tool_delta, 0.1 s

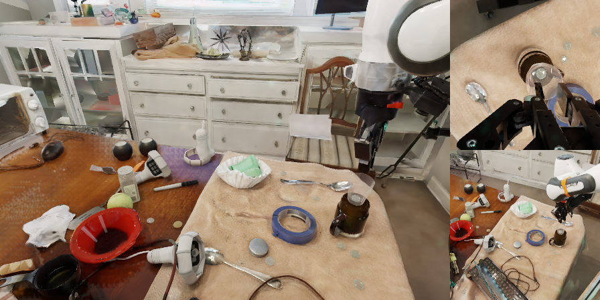R 300 315 460, 9 99 -5, -66 2 -75, 19. Camera 511, 0 52 86, 100 0 0

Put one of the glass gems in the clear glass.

R493504486500500500540
